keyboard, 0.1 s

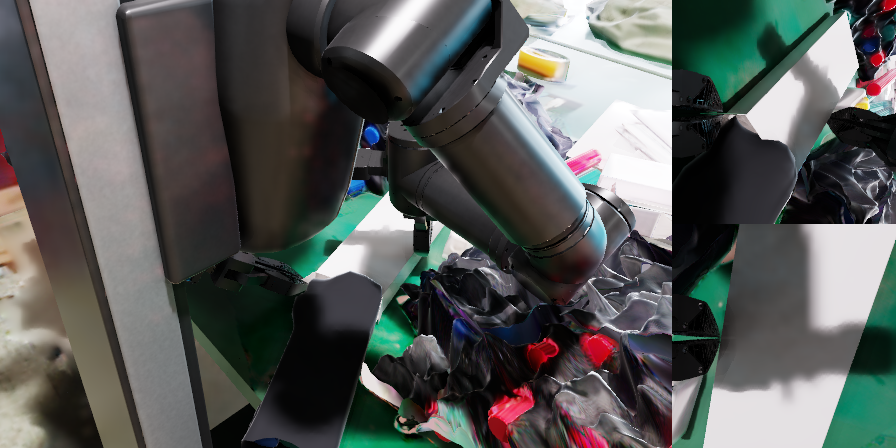R 153 678 902, 10 97 21, 21 -23 95, 0. L -58 696 834, 78 56 28, 35 -3 -93, 2. Camera 716, 0 57 82, 100 0 0

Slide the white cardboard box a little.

R> d1 w3 q1 L> x2
